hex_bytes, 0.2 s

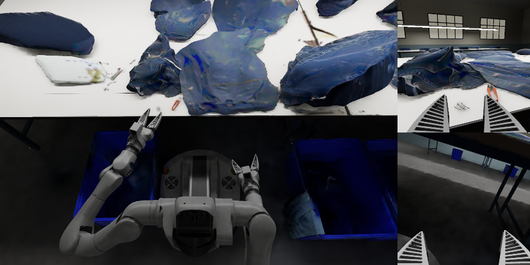R 226 1153 504, 1 41 91, 96 -27 12, 119. L -259 947 684, 31 10 94, 95 2 -32, 59. Camera 990, -2 86 51, 100 3 0

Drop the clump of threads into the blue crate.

80080080080080080001F80D7C288578B7EA7DF80C
